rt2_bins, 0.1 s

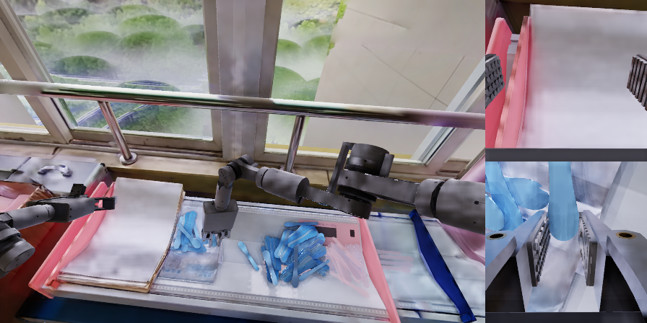R 435 94 4, -5 15 -99, 27 -95 -16, 21. L 480 440 160, 72 1 -69, 0 -100 -1, 81. Base. Camera 58 4 747, 72 1 -69, 4 -100 3

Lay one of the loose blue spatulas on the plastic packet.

0 129 129 128 129 128 127 192 128 128 128 128 128 128 0 128 128 128
